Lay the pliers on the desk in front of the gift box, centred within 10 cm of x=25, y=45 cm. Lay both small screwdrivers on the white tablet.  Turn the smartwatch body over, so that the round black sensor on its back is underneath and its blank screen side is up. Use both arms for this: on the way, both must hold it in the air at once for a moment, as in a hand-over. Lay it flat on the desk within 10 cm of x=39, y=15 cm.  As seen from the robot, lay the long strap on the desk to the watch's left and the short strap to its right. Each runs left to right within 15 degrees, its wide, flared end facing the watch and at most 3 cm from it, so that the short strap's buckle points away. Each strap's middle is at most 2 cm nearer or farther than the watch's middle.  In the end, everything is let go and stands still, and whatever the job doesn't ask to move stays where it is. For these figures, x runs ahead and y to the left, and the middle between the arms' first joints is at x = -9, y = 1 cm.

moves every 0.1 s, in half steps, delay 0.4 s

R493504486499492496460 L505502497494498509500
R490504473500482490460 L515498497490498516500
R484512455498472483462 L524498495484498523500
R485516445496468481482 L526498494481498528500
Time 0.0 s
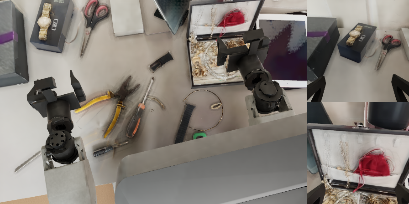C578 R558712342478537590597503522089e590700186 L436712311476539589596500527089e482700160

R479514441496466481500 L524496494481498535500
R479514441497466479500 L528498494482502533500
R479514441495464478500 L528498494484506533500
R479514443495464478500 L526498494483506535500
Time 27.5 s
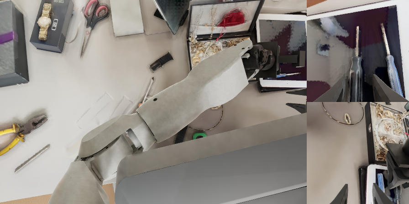C578 R596723299431568526497462592031e618688177 L597740331560578520500525403037e476696255

L461438482502524507526
L447458483503530511516
L444476478503530511500
L446494466504532509500
L447502463502532509500
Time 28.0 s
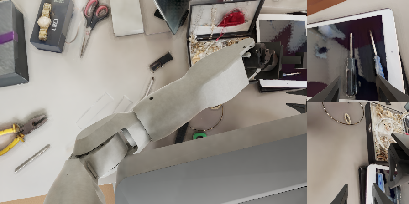C578 R596723299431568526497462592031e618688177 L595732326560579514493523403054e473694257

L450510459502532511500
L452510460502532509500
L454506462502532509500
L451506464502532509500
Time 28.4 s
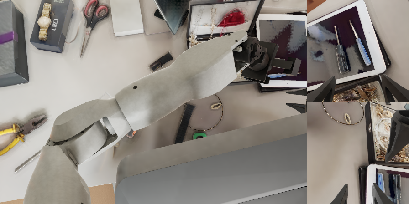C578 R596723299431568526497462592031e618688177 L585727321556583503470523408062e461689265

L451506465502530509500
L451504464502530509500
L452504460500532508500
L452502462500532508500
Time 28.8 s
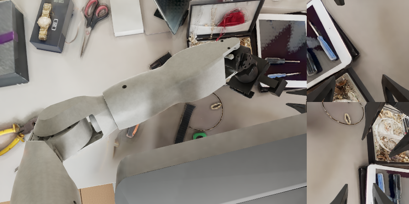C578 R596723299431568526497462592031e618688177 L575731309548587488445519419062e452685267

L451496464502532509500
L452494462502532509500
L452496462502532507500e473488502
L454498462502530507500e476492498
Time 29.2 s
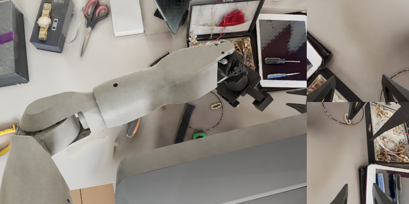C578 R596723299431568526497462592031e618688177 L568732301540589478429515431062e446681269

L453504458502530509500
L454504454500532508500
L454500460502532507500
L457502465502530507500
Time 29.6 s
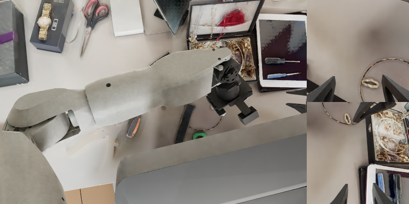C578 R596723299431568526497462592031e618688177 L558732293528591471414510449062e441678271

L472500481503518505500
L478500482501516502500e489500493
L477500478501516502500e488502491
L477504476500516502500
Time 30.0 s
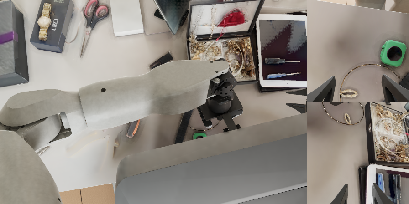C578 R596723299431568526497462592031e618688177 L549733282515593466405505470062e437676271

L482502479500512500500
L487502487500508500500
L490500491502506500500
L490500489501508502500
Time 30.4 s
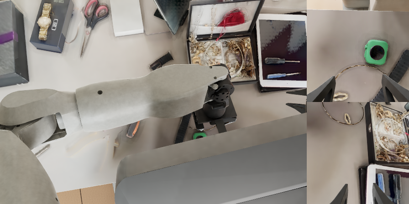C578 R596723299431568526497462592031e618688177 L544733279508594466401502483062e435675271

L489500487500508502500
L490500489500508500500
L490500491500508500500
L491498494
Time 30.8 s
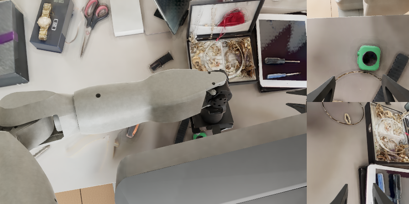C578 R596723299431568526497462592031e618688177 L542734276505594465401501488062e434675270

L497498497
hold
hold
hold
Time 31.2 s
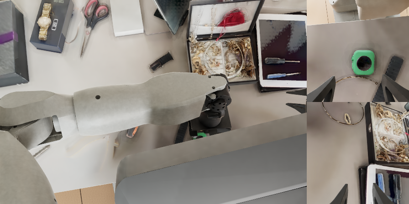C578 R596723299431568526497462592031e618688177 L540735274502594465400500493062e433674271

L492512498
L487526495
L488544489
L493554486500502500500
L500552484e506540458
L502544482e507544452
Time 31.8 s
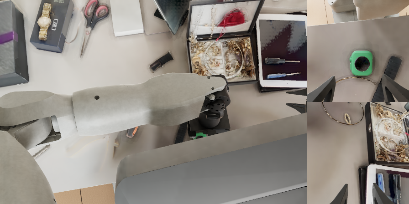C578 R596723299431568526497462592031e618688177 L539735273502594465400500494062e433675270

L507530479
L502524482
L501510496500498498460
L503502503500498498460e500508490
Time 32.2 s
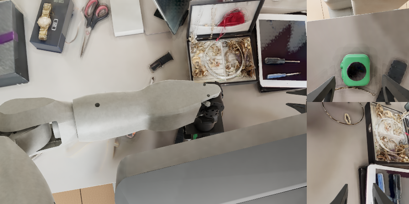C578 R596723299431568526497462592031e618688177 L537744273501594467400500496062e432677266

L498502501500500500460e500508490
L500502498500500500460
L501504494498500500460
L501502494498500500460
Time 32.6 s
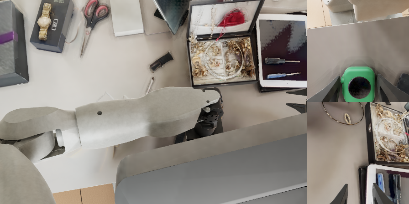C578 R596723299431568526497462592031e618688177 L538747270502594466400500495045e433681262

L501478502
L500454510
L499440514
L501434521
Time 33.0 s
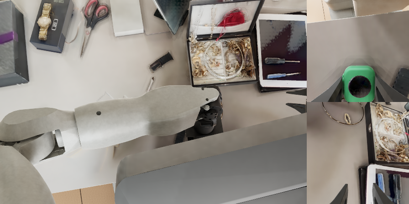C578 R596723299431568526497462592031e618688177 L538747271502594466400501495041e433682262

L500458518
L498484508
hold
hold
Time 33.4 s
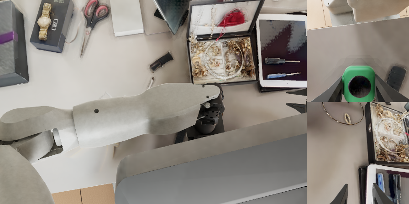C578 R596723299431568526497462592031e618688177 L538740271502593465400500496041e432681263

hold
hold
hold
R485498504499494506540 L498496508504500491490
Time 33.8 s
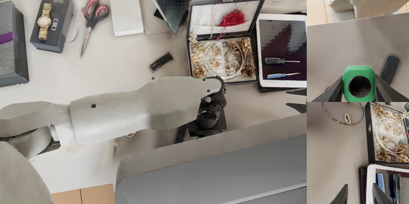C578 R596723299431568526497462592031e618688177 L538736273502594466400501496041e432679265

R471496511499490512540 L498494516509500481490
R454492520500482518531 L491490527515502471490
R444490526499478520511 L488488532517504465490
R442490527499478520500e548504557 L487488530517504465490
R442490529499480520500e554498556 L485490527517502465490
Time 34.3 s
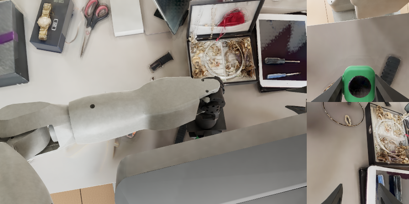C578 R594723299428565524496462593064e619689180 L538736274508594468400506495041e428678263

R447490524500478518500 L488488526517504463490e447502440
R447494522500478518500 L486486523515504464490e451502439
R440488527501478523500e535504570 L487490521515504464490
R440490527499478522500e544498574 L489490522515504464490
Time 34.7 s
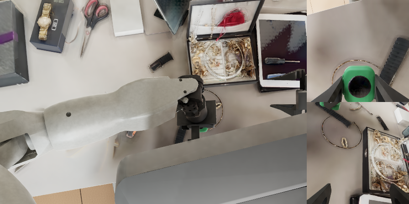C578 R583721303417554513490462592074e623691188 L537733281528594479404529499041e419676258

R450490529497476520500 L489490522517504465490
R453488534500478518500 L488488526517504465490
R447484539501480521500e522504590 L488490526517504465490
R441488533499478522500e525498591 L488492524515504464490
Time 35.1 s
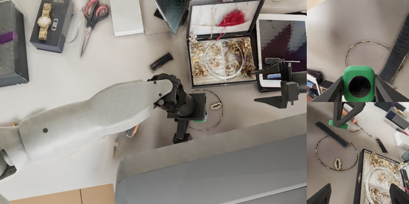C578 R568720306408539497480461590074e629693201 L536729288555583490417556508041e409675246

R449492531499476520500 L486494525514502466490
R454486538501478521500 L486494525514504466490
R443486523501482521500e500502578 L490490526517504465490e486490488
R439496506500484518500e506496561 L489492528516502469490e491492496
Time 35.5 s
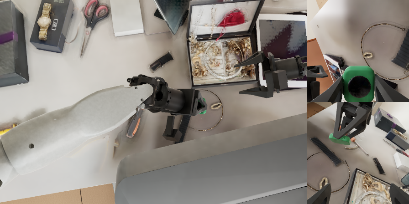C578 R557718310405524481472459587074e633694216 L535724294576565498436574520041e403675238

R467502498500488508500 L491496520509500481490
R483502504 L492492525511502478490
R474498496e508494510 L495484528515502471490
R477500492e515490508 L495492519511502480490
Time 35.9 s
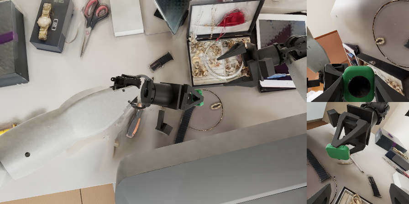C578 R545716313406510467466455583074e633695230 L534723298590545501457585530041e401674234

R492502492 L496498517508500483490
R505500503 L499492514509502480490
R503498503 L499494512509502481490
L503492513506502483490
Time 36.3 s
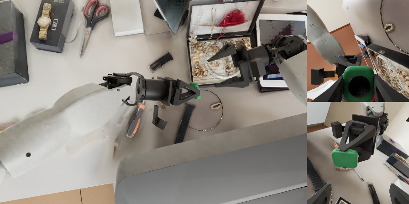C578 R542717314406509466466455582074e634694233 L532720303595532503469588537041e400674234

Re513492507 L505490514506502483490
Re513490507 L503492513508502483490
L503492513508502483490
L504496507504502491490
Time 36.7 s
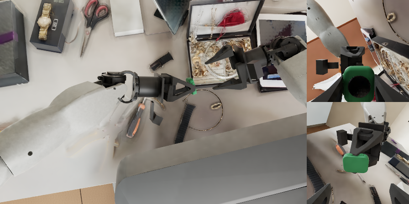C578 R541717313407509466465454582074e635693234 L530719306598520504480589542041e401675234

L506498501
L505498497
L505496497
L505496497
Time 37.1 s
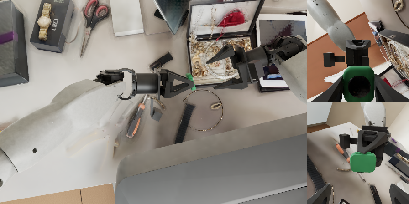C578 R542717313407510466465454582074e637692235 L529718308599510504490588546041e403676235

L505496497
L504498499
L504498499
hold
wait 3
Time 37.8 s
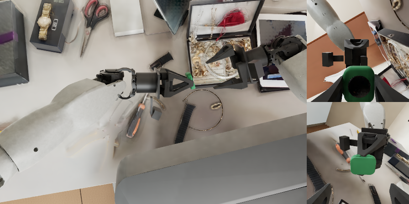C578 R542717313406510466465454582074e637692235 L529719309599509504490588546041e403676235

R484502498
R468502494
R459504490
R458502488
R464502489
R475500494
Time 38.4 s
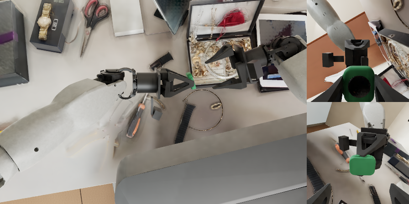C578 R540717313406510466466454582074e636693235 L530719309600509504490588547041e403676235

R481500495
R483502496
R483502494
R483502494
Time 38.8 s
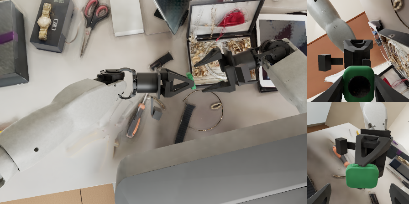C578 R532718311406509466466454582074e632695234 L530719309600509504490588547041e403676235

R489500495
R489500495e482510489
R487502495e480510489
R489502495500500502460
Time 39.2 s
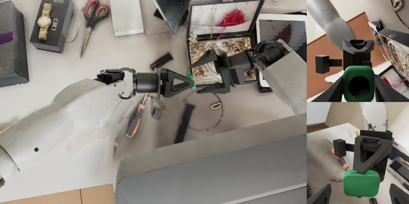C578 R530718310406509466466454582074e630696234 L530719309600509504490588546041e403676235

R497502497500500500460
R502502499500500500460
R502502500500502500460
R502502500500502500460
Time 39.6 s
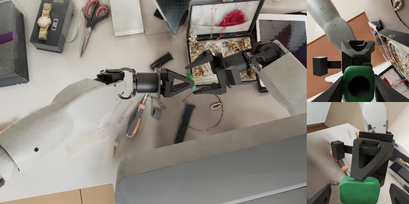C578 R527717310406508466466453582061e628698233 L530719309600509504490588547041e403676235

R500502500500502500460
hold
hold
hold
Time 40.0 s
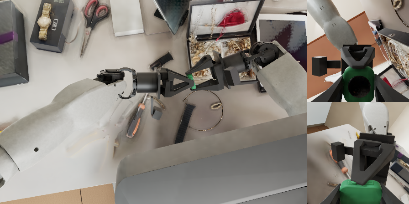C578 R527718309406509466466453581047e627698232 L530719309599509504490588547041e403676235

hold
L500500502500500500524
L500500500500500500524
L500500500500500500522
L498500501500498500506
hold
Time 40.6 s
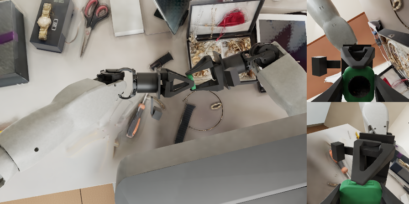C578 R527718309406508466466453582047e627698232 L530719309599509504490588547041e403676235

hold
hold
L487500501
L477498501
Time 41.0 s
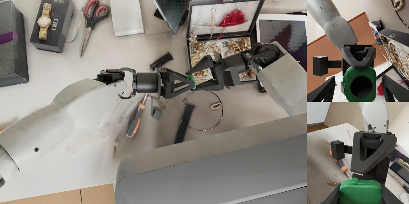C578 R527718309406509466466453581047e627698232 L530718309600509504490588547063e403676235

R515498506 L461496499
R532498512 L444498501
R517504516509494490490 L436500501
R495512521519488480490 L438500501
R461510517526482476490 L451498500
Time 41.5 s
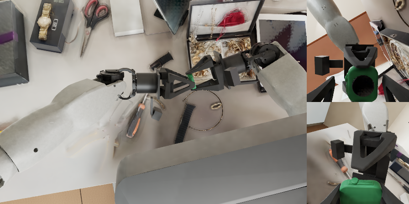C578 R527717309406508466467453582046e627698233 L528717308600508503492588547063e402675234

R439500516528482478490 L460496503
R432502510528482476490 L466504494499498506500
R432504508528482478490e471504559 L469514482497496512500
R434504509528482478490e472500563 L460526470495494521500
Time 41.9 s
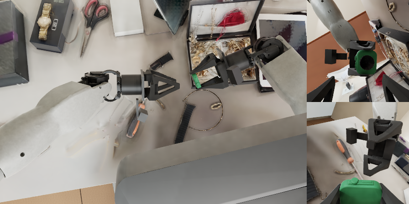C578 R529721311410520462457451576046e628697236 L518718307600507504491588546063e397672230

R435504513528482476490 L451530464495494530500
R438504518530482476490 L447532456494494534500
R432502517530482478490 L450532451495494536500
R427504511527482480490e454496569 L457528446497496538500
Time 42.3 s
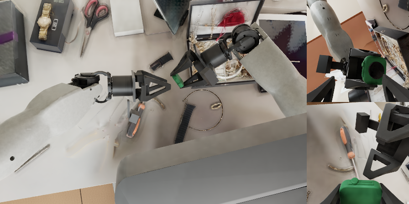C578 R516724311421542456439448559046e622699246 L512718307599513507486588546063e393669227

R430508516526482477490e457490576 L464522444496498540500
R436506526528482476490 L475516442496498540500
R442504537530482476490 L481510442497500538500
R430500526528482478490 L490506440497500538500
